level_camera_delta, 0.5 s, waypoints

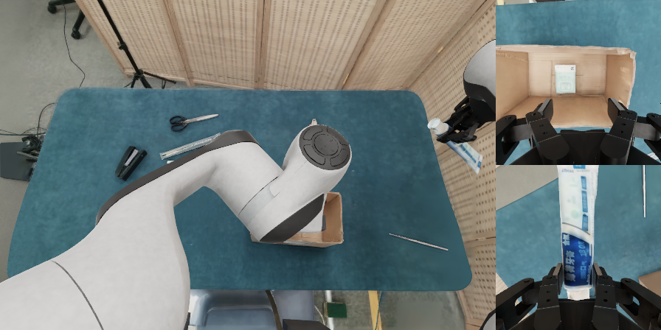R 489 575 323, -5 100 3, -44 0 -90, 33. L 97 635 151, -1 100 0, -100 -1 5, 66. Camera 852, 0 93 37, 100 0 0

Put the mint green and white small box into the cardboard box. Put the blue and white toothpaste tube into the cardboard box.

R411482434504434521467 L347519502483500500500
